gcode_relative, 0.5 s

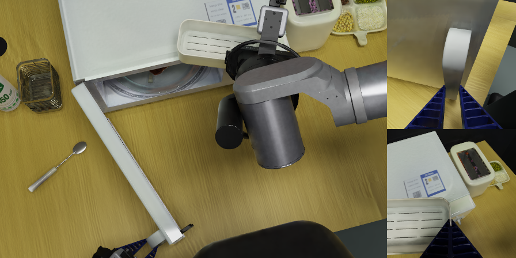R 460 -179 322, 66 -27 -70, -39 -92 -1, 2. L 185 114 135, 46 -73 -51, -84 -54 1, 22. Camera 144 34 1124, 25 -7 -97, -25 -97 0

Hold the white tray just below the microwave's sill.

T1 G91 G1 X-31.8 Y7.8 Z-28.0 A-0.1 B0.4 C19.2 S0.0
T2 G91 G1 X-2.8 Y73.6 Z-0.3 A0.0 B0.1 C4.7 S0.2
